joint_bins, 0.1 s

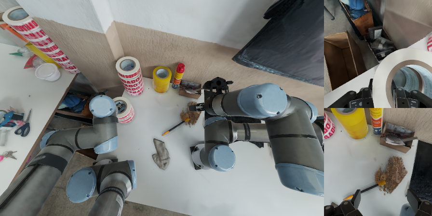R joints -17 -29 -132 -102 71 72, 249 -247 270, 34 0 -94, 0 -100 0, 87. L joints -91 -67 -147 -40 103 -39, 324 228 127, 27 22 -94, 64 -77 0, 35. Camera 77 7 751, 37 -12 -92, -15 -99 7

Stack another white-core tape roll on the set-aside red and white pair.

128 128 128 128 128 128 254 128 125 126 133 128 128 0
